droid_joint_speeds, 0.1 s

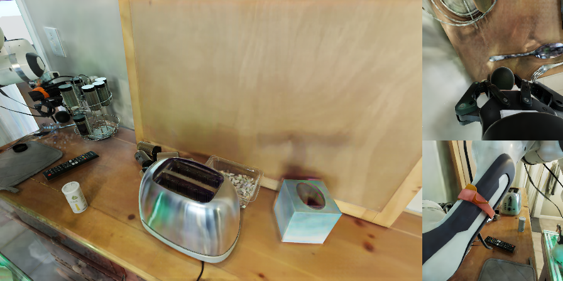R joints 27 37 18 -93 -22 129 -15, 546 445 26, 13 -6 -99, -94 32 -14, 66. Camera 81 -555 536, 74 34 -57, 45 -89 5

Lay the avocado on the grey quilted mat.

[0.00, 0.00, 0.00, 0.00, 0.00, 0.00, 0.00, 0.31]
